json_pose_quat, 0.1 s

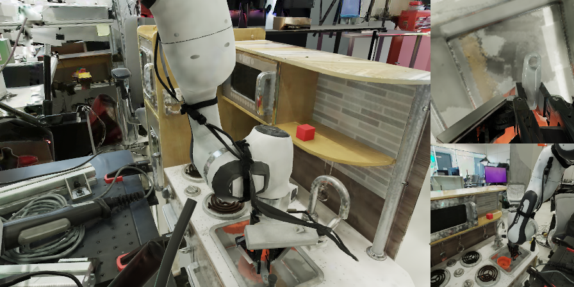R 574 -36 -27, -1 -3 -100, -97 23 0, 19. Camera 295 -485 534, 31 85 -42, 94 -34 0
{"arm": {"position": [0.574, -0.036, -0.027], "rotation": [0.013, 0.619, -0.785, 0.012], "gripper": 0.019}}

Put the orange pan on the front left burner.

{"arm": {"position": [0.567, -0.034, 0.035], "rotation": [0.013, 0.622, -0.783, 0.011], "gripper": 0.000}}
